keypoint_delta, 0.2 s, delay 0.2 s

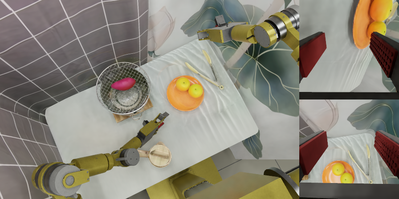R 225 823 478, -17 84 52, 95 0 31, 62. L 67 1167 190, 56 62 55, 33 -77 54, 58. Camera 1246, 0 97 24, 100 0 0

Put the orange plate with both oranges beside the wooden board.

R499498500496499500504499502 L514520501495477515489493527
